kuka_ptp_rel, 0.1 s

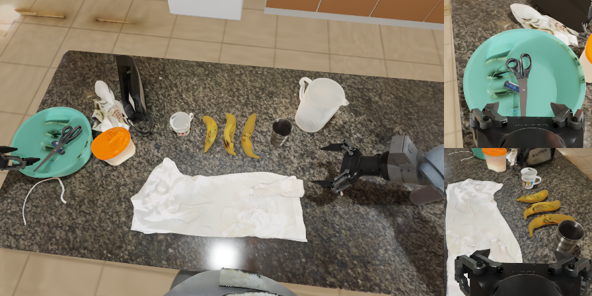R joints 30 5 -66 111 53 -22 -52, 409 -203 194, 21 68 -71, 96 -29 0, 103. L joints 130 -16 -101 -77 -38 37 59, 374 669 132, 49 -14 -86, -29 -96 0, 87. Camera 122 31 886, 41 4 -91, 11 -99 0

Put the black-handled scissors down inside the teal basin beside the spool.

R: GRIP(102.9)
L: PTP_REL {A1 2.77, A2 -0.33, A3 -2.99, A4 -0.38, A5 -0.31, A6 0.44, A7 0.51}
L: GRIP(103.1)
